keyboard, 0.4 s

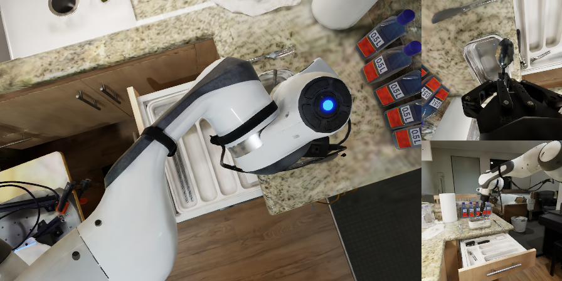R 163 645 174, 6 97 25, -100 5 4, 7. Camera 772, 1 99 13, 100 -1 0

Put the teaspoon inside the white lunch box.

> d8 f47 w5 x7
